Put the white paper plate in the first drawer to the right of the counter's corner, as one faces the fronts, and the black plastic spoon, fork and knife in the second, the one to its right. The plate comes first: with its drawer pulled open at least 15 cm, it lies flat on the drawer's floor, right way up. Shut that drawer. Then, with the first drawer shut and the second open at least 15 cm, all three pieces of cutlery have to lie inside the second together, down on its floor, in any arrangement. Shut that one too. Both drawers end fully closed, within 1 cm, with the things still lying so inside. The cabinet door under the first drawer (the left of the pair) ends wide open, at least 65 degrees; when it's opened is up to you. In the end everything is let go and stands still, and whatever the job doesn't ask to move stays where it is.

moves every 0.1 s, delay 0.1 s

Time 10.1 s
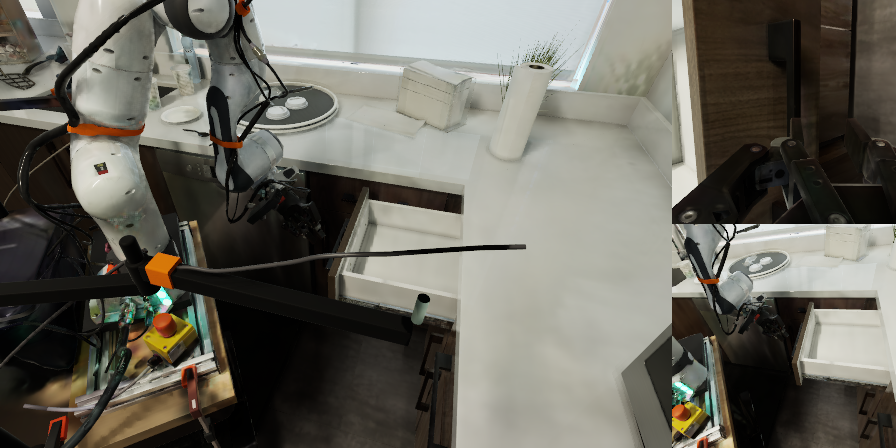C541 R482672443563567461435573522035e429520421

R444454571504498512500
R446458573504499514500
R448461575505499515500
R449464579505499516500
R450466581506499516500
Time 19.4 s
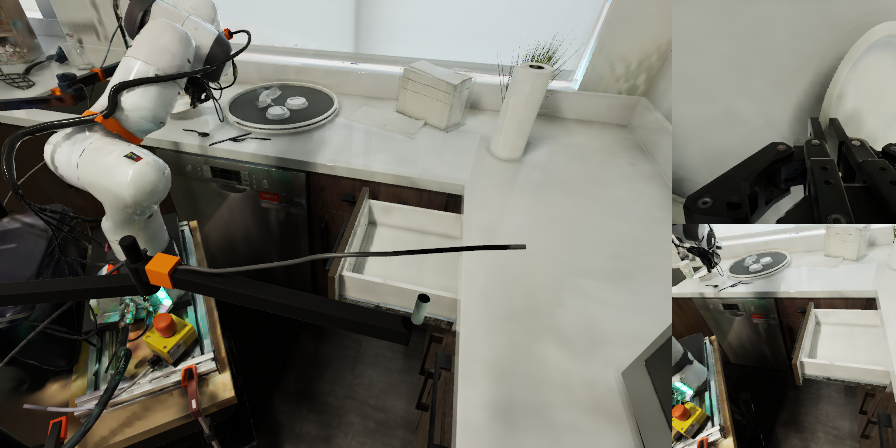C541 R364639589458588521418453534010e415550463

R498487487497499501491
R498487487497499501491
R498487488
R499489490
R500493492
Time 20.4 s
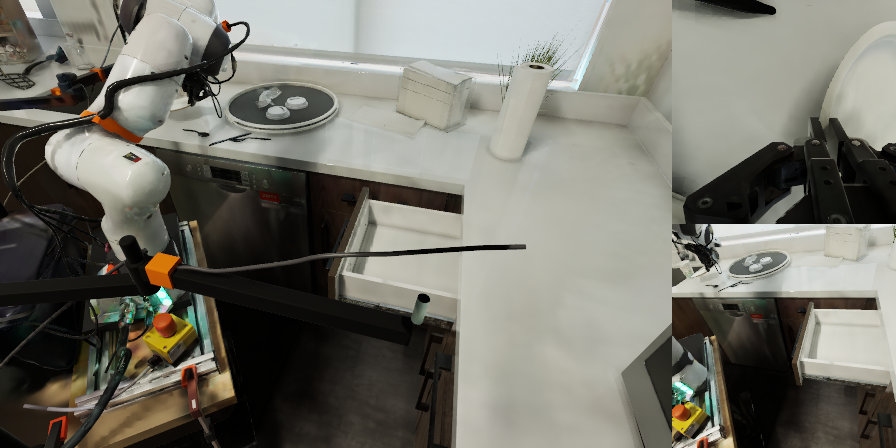C541 R364636585458589517418454535009e415546461

R499500504
R499500504
R499500504
R499500504
R499500504
R499500504
R500500504
R500500504
R500500504
R499501503
R499502502
R499502502
R499502501
hold
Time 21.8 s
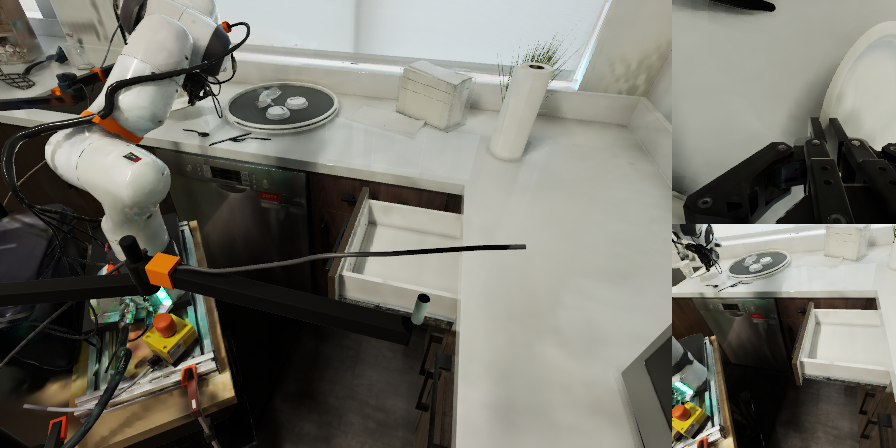C541 R364636586457589518418454535009e415547461

hold
hold
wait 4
R513495492500501501491
R526491484499502502491
R543486473498503502491
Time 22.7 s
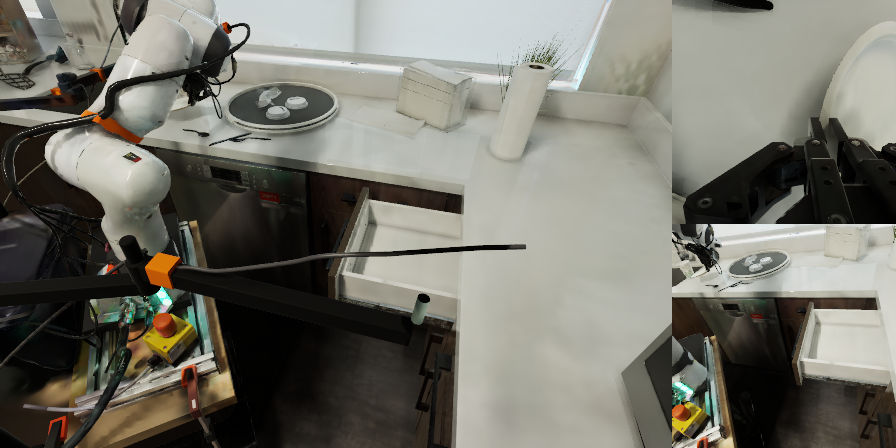C541 R365636586456588518419452535009e417546459

R555482461498504502491
R567478448496505501491
R572475437495506501491
R575476429494507500491
R575477424493507499491
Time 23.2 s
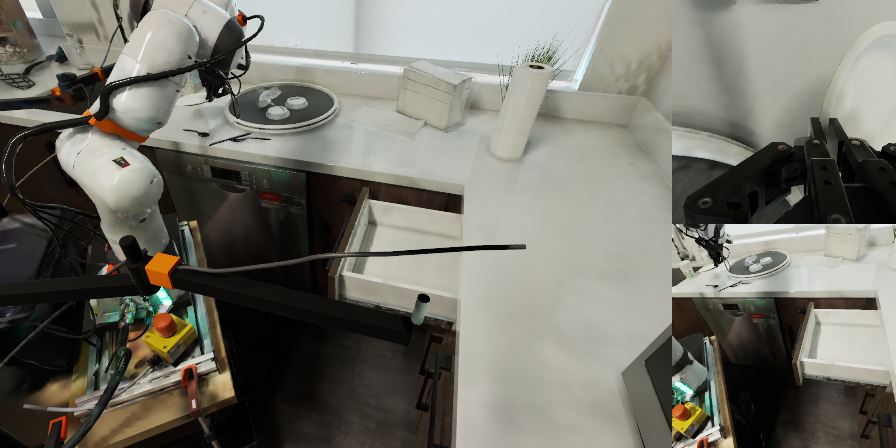C541 R390628577452585522426448542009e426538448

R574480420492508498491
R572482419491509498491
R571484418491510497491
R569485418491511497491
R568487417491512497491
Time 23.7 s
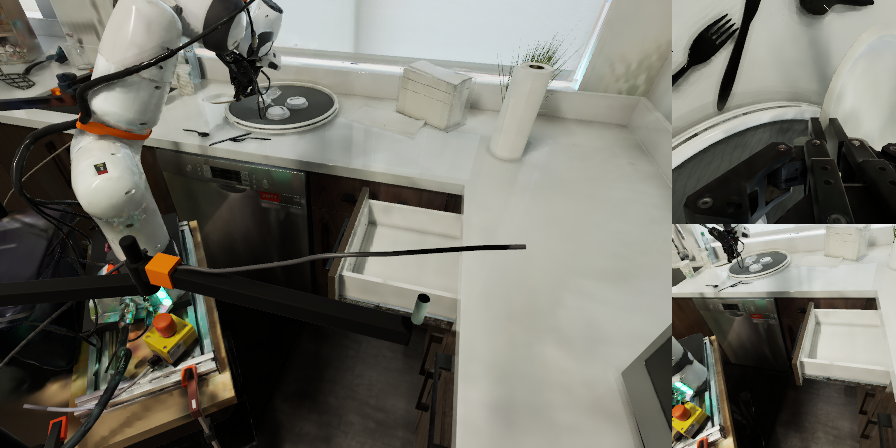C541 R420621557454585523433449554009e430525430

R566489417490513496491
R565491416490514496491
R564492416490516496491
R563494416490517495491
R563495415490518495491
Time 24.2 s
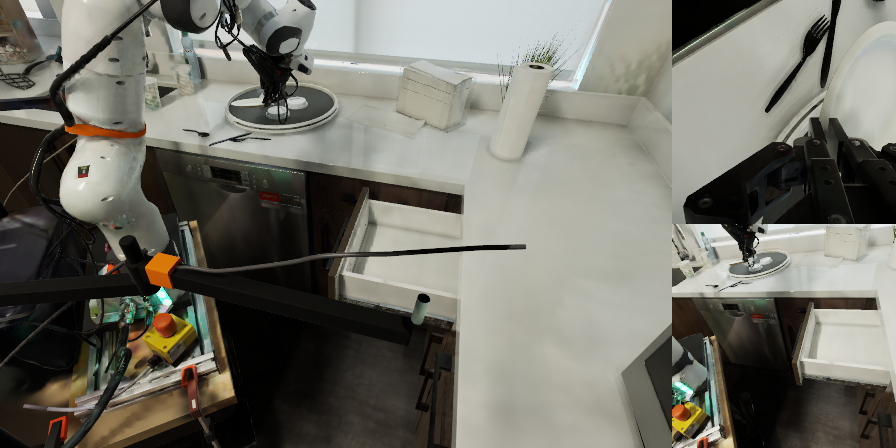C541 R449617533460588526445454570009e425516416

R561496414490520494491
R560497414490521494491
R558499413491522494491
R555501413491523495491
R553504413493525495491
